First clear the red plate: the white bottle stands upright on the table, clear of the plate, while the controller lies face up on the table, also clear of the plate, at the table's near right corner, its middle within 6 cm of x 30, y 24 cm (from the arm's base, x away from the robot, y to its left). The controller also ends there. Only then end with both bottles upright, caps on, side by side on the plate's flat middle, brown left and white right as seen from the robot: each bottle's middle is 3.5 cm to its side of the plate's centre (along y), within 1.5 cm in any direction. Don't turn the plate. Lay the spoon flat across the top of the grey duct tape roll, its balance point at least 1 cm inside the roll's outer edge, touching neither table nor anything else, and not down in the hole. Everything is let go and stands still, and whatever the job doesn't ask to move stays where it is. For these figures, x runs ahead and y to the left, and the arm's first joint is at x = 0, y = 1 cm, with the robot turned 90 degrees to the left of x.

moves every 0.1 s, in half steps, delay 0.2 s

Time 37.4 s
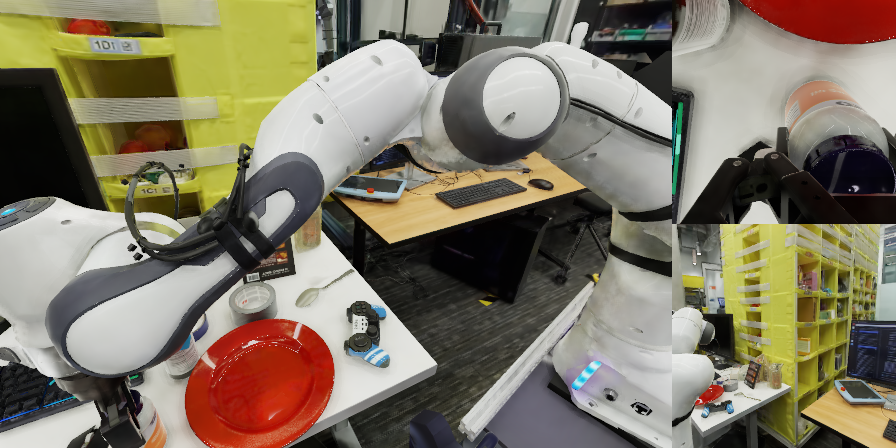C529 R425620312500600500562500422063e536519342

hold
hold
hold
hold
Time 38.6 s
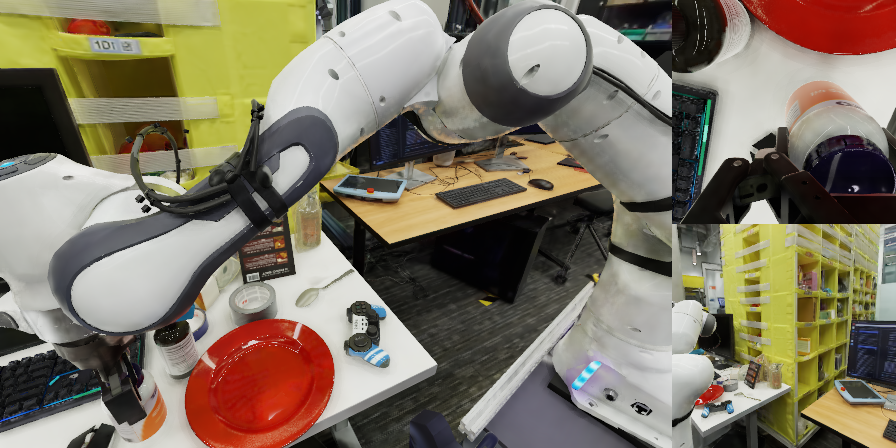C529 R430608318498600502565503424063e542506347

R676518591494464500490
R674518585494462502490
R658512574494464502490
R643504565494468502490
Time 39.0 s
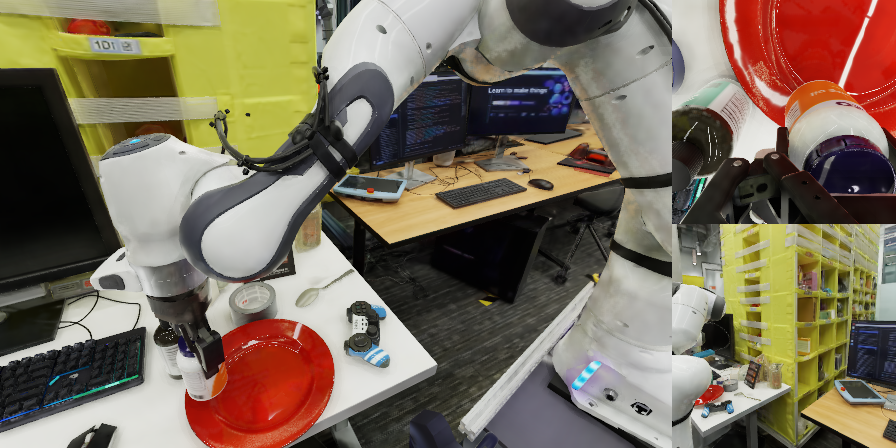C529 R451611334498600500576501435063e555491357

R606494543494474504490
R575488526496478504490
R538482504496482504490
R510480491496486504490
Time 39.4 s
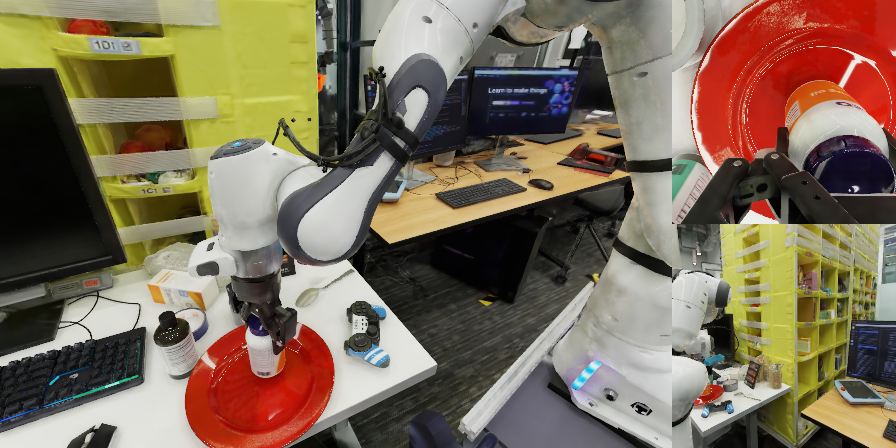C529 R471614346499600498582500443063e565482361

R493478482496490504490
R483478481494492506490
R481480483494492506490
R479480485494492504490
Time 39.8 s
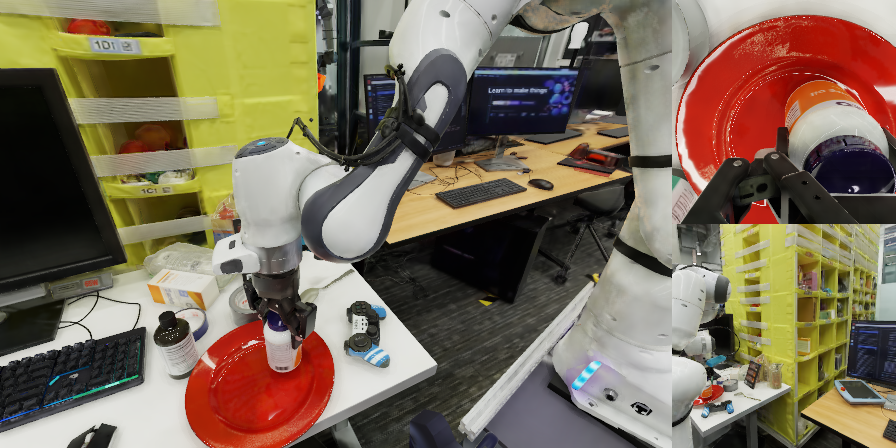C529 R475614346499600499584500445063e569479360

R483484489496494504490
R484488493
R488492497
R492498500
